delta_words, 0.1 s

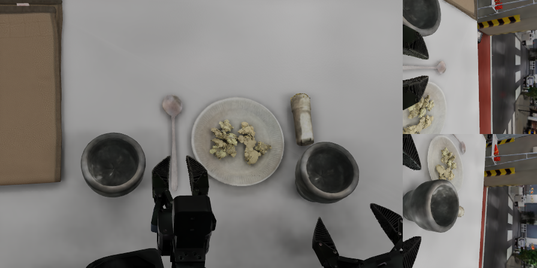R 338 820 207, -25 36 90, 96 1 27, 95. L 58 807 267, -4 42 91, 100 0 4, 28. Camera 915, 11 92 37, 99 -12 0

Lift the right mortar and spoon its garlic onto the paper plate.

R left 1 up 2 away 2 tipaway 0 L left 1 down 2 near 2 tipaway 0 open 1
